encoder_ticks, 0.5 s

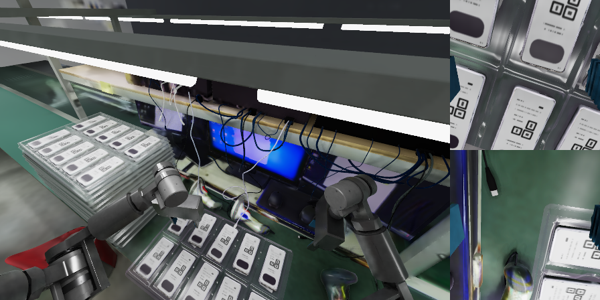R joints 135 -97 72 85 9 -121 -45, 384 -300 127, 14 5 -99, -92 36 -11, 74. L joints -128 -99 145 -82 -20 105 -50, 428 141 134, 16 -3 -99, -15 -99 0, 74. Torso joints 166. Base. Camera 57 0 741, 80 0 -60, 0 -100 0
3582,939,2867,3015,2148,670,1535,74,596,918,3696,1110,1825,3238,1477,74,166,0,0,2048

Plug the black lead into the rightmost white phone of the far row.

3578,942,2866,2953,2146,733,1533,17,596,918,3696,1110,1825,3238,1477,74,166,0,0,2048
